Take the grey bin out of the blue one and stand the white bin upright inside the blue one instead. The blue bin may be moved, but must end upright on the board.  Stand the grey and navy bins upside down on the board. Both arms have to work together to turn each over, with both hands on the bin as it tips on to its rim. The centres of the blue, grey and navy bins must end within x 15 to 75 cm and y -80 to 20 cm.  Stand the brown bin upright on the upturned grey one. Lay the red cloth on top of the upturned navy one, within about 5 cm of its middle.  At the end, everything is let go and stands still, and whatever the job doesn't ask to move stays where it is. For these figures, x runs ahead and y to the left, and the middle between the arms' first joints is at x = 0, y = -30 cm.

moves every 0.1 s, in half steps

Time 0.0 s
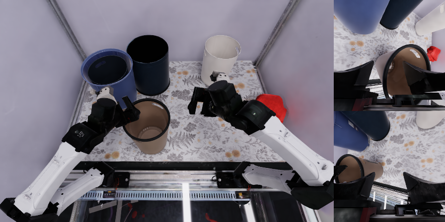C560 R531647342471564571595529513091 L456658340519557580591460506091

R486494503503496499460 L500488500
R474488507506492496460 L500476500
R447476513512484492462 L500460500
R423462519517476490489 L502440501
R425450521523478492493 L504436502505500498500
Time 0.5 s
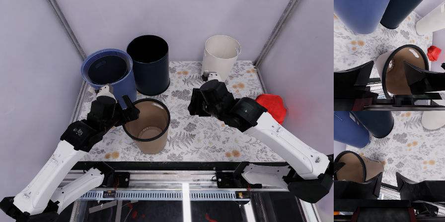C560 R526648342469566569595526518043 L456656339518558579592461507091

R423442525526478493500 L493432508504498500460
R422440527529478492500 L482432512501494503460
R417436529532478491500 L475428518501490503460
R411440529532476491500 L461434532499484508474
R411444529532476491500 L449444542497482512479
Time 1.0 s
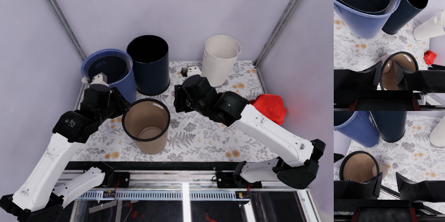C560 R509642345461561569591516538043 L452644344512558580591462514033

R416444526532476491500 L440450547496478516490
R419452525533478494500 L434452551497478518500
R422462522533480494500 L432458550497478518500
R425470521531480493500 L424456553499474519500
R442470520525486497500 L442464537500480515500
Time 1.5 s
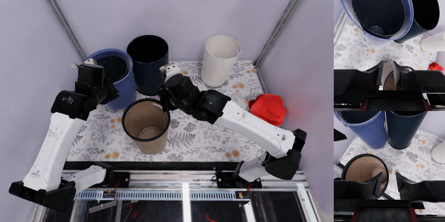C560 R495641347454556569585504553043 L441639355494563578590470531028

R460476518521492502500 L443466539500480517500
R477482514517498505500 L438468542500480517500
R481490510515498506500 L424460555499474519500
R486496507513500505500 L437468544500480515500
R490496503511500505500 L438470542500480517500
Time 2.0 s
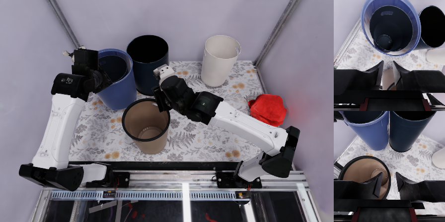C560 R491644349453554570583501556043 L431636364480565574587478543028

R492488503510500506500 L435472538500478517500
R493484501510502506500 L421462550501474520500
R495480502510502506500 L436468541500478515500
R497476501510502506500 L434476540500478517500
R497474501510502506500 L430480539497478518500
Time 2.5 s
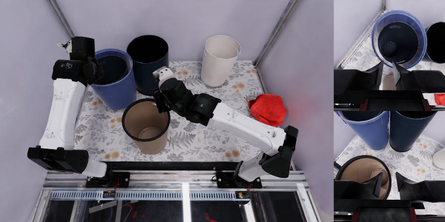C560 R491645349453554570583501556043 L421634373467565569582485555028

R497474501510502506500 L418474547499474519500
R497472501510502506500 L431476537500478517500
R498472499509502506500 L438492531500480517500
R498474499509500506500 L448498522500484515500
R502476501507500505500 L448496522503484514500
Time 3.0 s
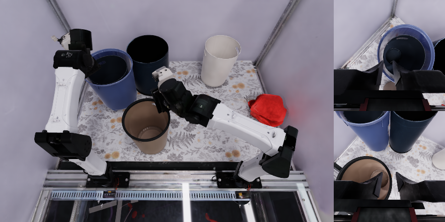C560 R490645349452552571583500556043 L412635380455564563577491564028

R502480501505500504500 L448494526503484514500
R503488499 L456490529506486513500
L467482523508490512500
R500504500 L475480518511494509500
R498506499 L480480511512496507500
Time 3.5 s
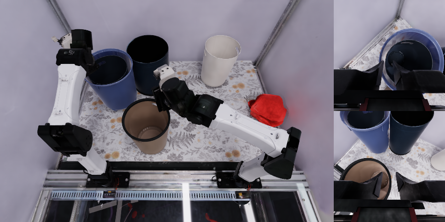C560 R491641349451548573583500555043 L407638383449564558573496568028

R498506499 L481486510510496506500
R498506499 L483496506508496507500
R498506499 L484492502508496507500
R498504499 L485488500509496506500
R500504500 L486484498510498506500
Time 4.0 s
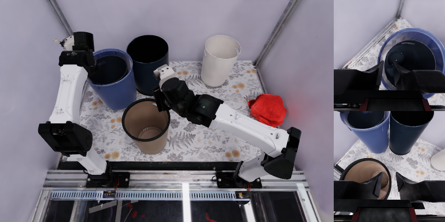C560 R491641349451548573583500555043 L407642384449564557573497569028

R498504499 L486478497512498507500
R498504499 L486476497510498506500
R498504499 L486466497512498507500
R498504499 L487462499513498505500
R498504499 L486464497513498505500
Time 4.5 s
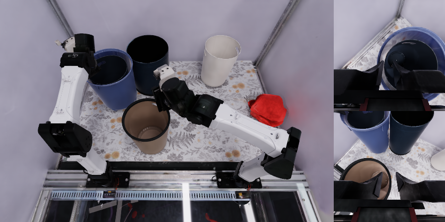C560 R491641349451548573583500555043 L406644384449564557573497568028

R498504499 L486464497510498506500
R498504499 L489468495510498506500
L491478496507498505500
R500504500 L494490500
hold
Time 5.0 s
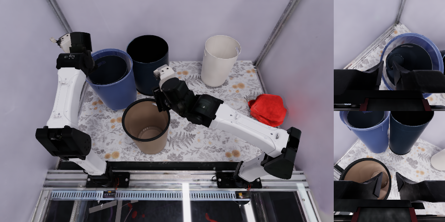C560 R491642349452549573583500555043 L405638383447559561572495569028

L499508502
L501508503
L501508503
L501508503
L501508503
L501508503
L501508503
L501506503
L501506503
L502506501
L502506501
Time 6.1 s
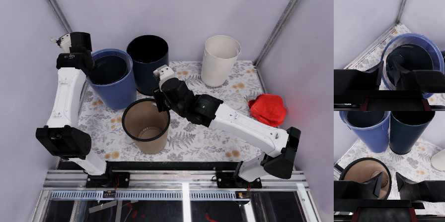C560 R491642349451549572583500556043 L405639384447559560572495569028

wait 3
R501508498 L503510499
R502518496 L504520500
R502534494 L505536498
R503544493 L507538499
R503538493 L507528499507500499500
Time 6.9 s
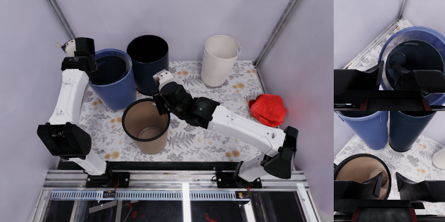C560 R491648348453552571583499556043 L404646384447562557572498569028

R500518496503500508500 L506510496511498500500
R497502497506500511500 L503502493511498500500
R497492497508500512500 L504504491507498499500
R498490495506500511500 L504512491
R500486496506500511500 L505516489
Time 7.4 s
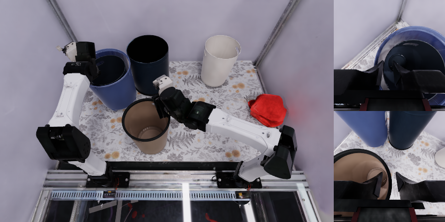C560 R491655348454554571583498556043 L404648384446559560572496569028

R500486496506500511500 L506522490
R500490494506500511500 L507526488
R503488493506500511500 L508522486
R503482493506500511500 L509516484
R500474494506500511500 L509516484495502496500
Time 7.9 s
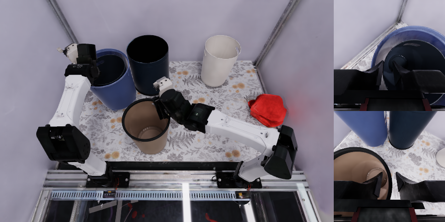C560 R491658349454553571583498556043 L404650385445557561571495570028

R500472494506500511500 L509516482495502496500
R502474494505500509500 L509516482493502497500
R502478494505500509500 L509516482493502497500
R502484496504500506500 L509516484493502497500
R501496498 L510516485493502497500
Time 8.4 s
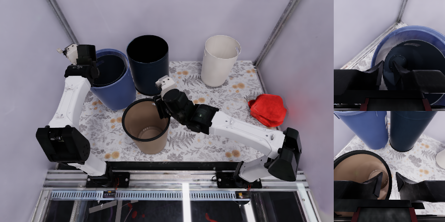C560 R491654348451549572583501556043 L404650384445557561571494570028

R500504500 L509514489493500497500
R500508500 L507514492493500497500
R502506501 L507512494494500498500
R501506503 L503510497
R501506503 L503508499
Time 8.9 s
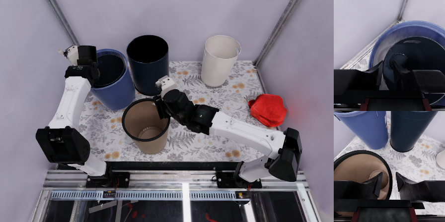C560 R491653347450548572583501556043 L404651383445558560571495570028

R501506503 L504506502
R501506503 L504506502
R501506503 L504506502
R501506503 L504506502
R499506502 L504506502
R500506500 L504506502
R500506500 L504506502
R500506500 L504506502
R500506500 L504506502
R500506500 L504506502
R500506500 L504506502
R500504500 L504506502
L504506502
L504506502
L504506502
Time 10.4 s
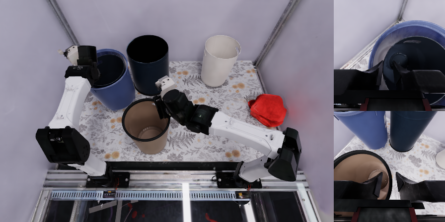C560 R491654348451548572583500556043 L404651383445559560571495570028

L507506505499500497483
L510506508499500497483
R500502500498500499460 L510506508499500497476
R500502500498500499460 L508504507498502499488
R500500500498500499470 L503504508498502499494
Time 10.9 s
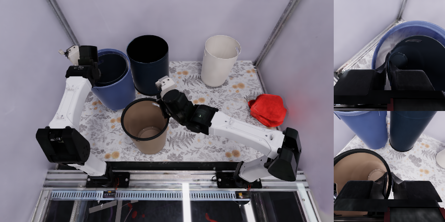C560 R491654348451549572583501556012 L405651383446559560571495570005

R500498500500500500489 L501506507
R500498500500500500489 L501506507
R500498500500500500489 L501506507
L501504507
L500504506
L500504506
L500504506
L500504506
L500504506
L500504506
L500504506
R498488499 L502494505
R496476498 L502484505
R509458504500502500490 L500468504
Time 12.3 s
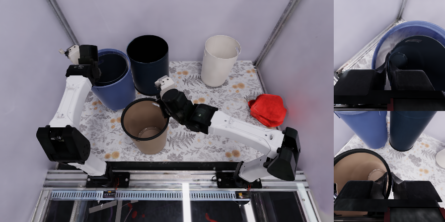C560 R491654348452550572583500556012 L405651383446559560571495570005

R520440508500504500490 L497450503
R544430518500510504490 L494430500504500502496
R560422529503514508490 L488412502509498504496
R574422536504518510490 L483396506515498506496
R557428525506514513490 L485402511519498506496
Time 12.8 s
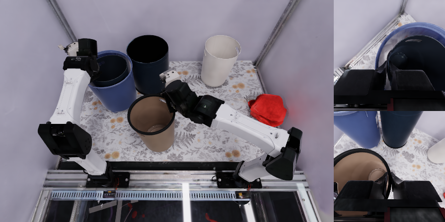C560 R500651352462557573587496549012 L406647381447566554572501569005

R559416520508512516490 L484394513526498506496
R563406519511512520490 L481388514527498507496
R576400525511516520490 L478378513529498508496
R563406521511512520490 L477388514529498508496
R563410521512512518490 L478386513531496508496
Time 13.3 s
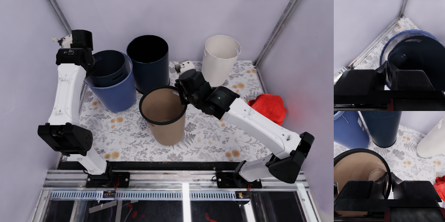C560 R513646357470558575592495540012 L406639380447565554573502569005

R562418517512512518490 L480386511531496508496
R572422519511512515490 L481376514536498508496
R559426515513510516490 L482386512536496508496
R564420517515510517490 L482382508537498509496
R564418517515510517490 L484378507537498509496
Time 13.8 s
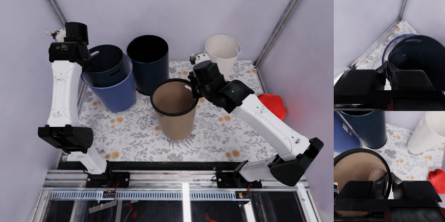C560 R526641361479559578596496529012 L406631379447564556573501568005

R573418521516512515490 L484368507542498508496
R560422518516510515490 L485378509542498508496
R560422516516510513490 L486374503544498509496
R563424515517510511490 L485370494544498509496
R572422519517512511490 L486354488550500510496
